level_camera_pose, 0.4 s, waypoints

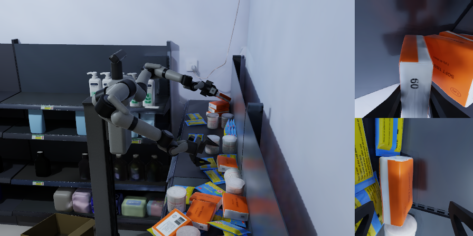R 160 694 1420, 91 37 17, 37 -93 4, 90. L 251 621 2170, 75 52 41, -46 86 -24, 30. Camera 788, 0 34 94, 100 0 0
R540673605591537517537407504090 L563655792575552541454586476030

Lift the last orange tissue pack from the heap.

R540675602591538514537407507090 L563656793575552541454585475000
